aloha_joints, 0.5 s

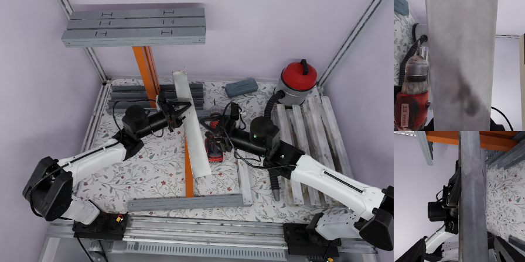R joints 53 85 69 5 -13 82, 255 9 337, 40 90 -19, 2 -22 -98, 83. L joints -34 89 54 36 26 -95, 352 74 305, 51 -86 2, 4 4 100, 33. Camera -99 15 955, 49 3 -87, 5 -100 -1
[-0.586, 1.555, 0.935, 0.634, 0.447, -1.650, 0.35, 0.921, 1.476, 1.200, 0.081, -0.227, 1.433, 0.88]

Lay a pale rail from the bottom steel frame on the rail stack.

[-0.590, 1.546, 0.949, 0.719, 0.434, -1.671, 0.10, 0.926, 1.471, 1.158, 0.142, -0.298, 1.447, 0.89]
